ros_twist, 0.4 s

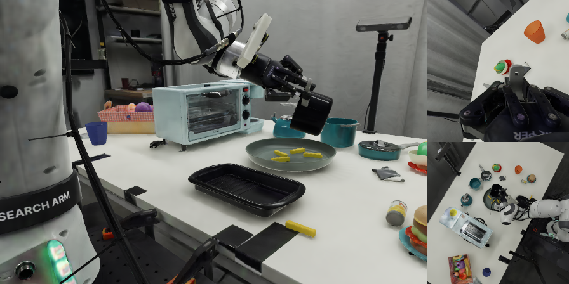R 601 -38 208, 49 -77 -41, -71 -7 -70, 25. Camera -63 -396 279, 67 70 -26, 72 -70 -4

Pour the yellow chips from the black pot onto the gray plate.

twist: {linear: {x: -0.122, y: 0.070, z: -0.017}, angular: {x: 0.83, y: 0.12, z: -0.33}}
gripper: {position: 0.000}
